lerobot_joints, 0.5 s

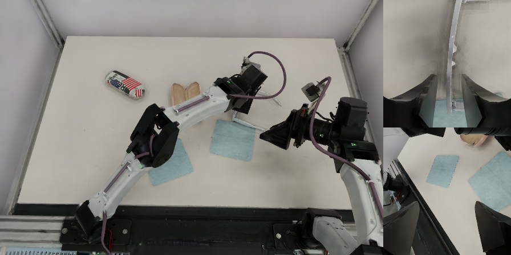R joints -6 53 40 -24 -63 7, 229 -174 213, 47 84 -26, 60 -52 -61, 72. L joints -50 144 129 -36 -19 -21, 425 -119 42, 59 -18 -79, -34 -94 -3, 31. Camera -176 17 938, 49 2 -87, 3 -100 -1
{"right_j1.pos": -5.9, "right_j2.pos": 52.7, "right_j3.pos": 40.4, "right_j4.pos": -24.1, "right_j5.pos": -62.8, "right_j6.pos": 6.9, "right_grip.pos": 85, "left_j1.pos": -50.0, "left_j2.pos": 144.2, "left_j3.pos": 128.7, "left_j4.pos": -36.1, "left_j5.pos": -19.3, "left_j6.pos": -20.5, "left_grip.pos": 36}

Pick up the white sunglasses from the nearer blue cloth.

{"right_j1.pos": -4.8, "right_j2.pos": 61.4, "right_j3.pos": 47.4, "right_j4.pos": -26.3, "right_j5.pos": -62.9, "right_j6.pos": -2.5, "right_grip.pos": 75, "left_j1.pos": -50.0, "left_j2.pos": 143.5, "left_j3.pos": 128.0, "left_j4.pos": -35.6, "left_j5.pos": -19.4, "left_j6.pos": -20.4, "left_grip.pos": 26}
